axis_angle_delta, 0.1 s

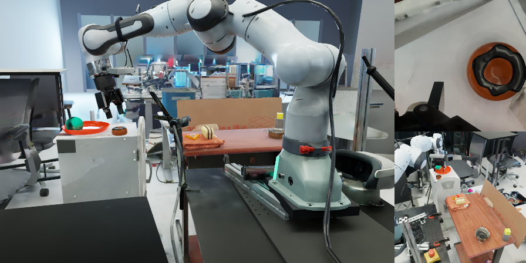R 415 572 153, -10 -27 -96, -94 34 0, 87. Camera -751 383 374, 97 -11 -24, -11 -99 0

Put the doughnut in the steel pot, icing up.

position: 0.1 0.1 -0.3; rotation: 0.76 0.05 -0.65 0.3; gripper: 8.8
